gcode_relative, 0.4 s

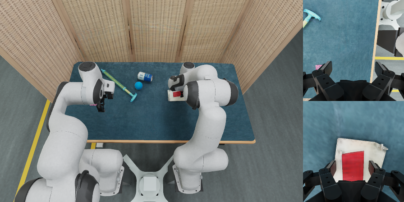R 557 -266 28, -1 0 -100, -98 -17 1, 64. L 323 251 305, -3 1 -100, -100 1 3, 85. Camera -135 -1 1193, 47 -2 -88, -3 -100 1

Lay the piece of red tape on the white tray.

T1 G91 G1 X0.7 Y-0.2 Z66.8
